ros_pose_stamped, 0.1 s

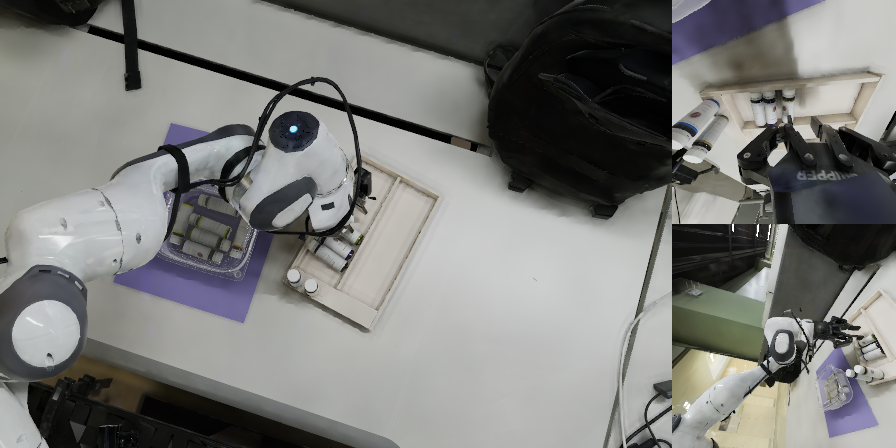R 605 -172 50, -9 -29 -95, 95 -32 1, 38. Camera 353 -221 1334, 18 6 -98, 29 -96 -1
pose: {position: {x: 0.6050, y: -0.1715, z: 0.0504}, orientation: {x: 0.803, y: 0.575, z: -0.124, w: 0.093}}
gripper: {position: 0.0384}

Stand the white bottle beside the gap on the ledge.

pose: {position: {x: 0.5965, y: -0.1659, z: 0.0564}, orientation: {x: 0.799, y: 0.582, z: -0.119, w: 0.088}}
gripper: {position: 0.0388}
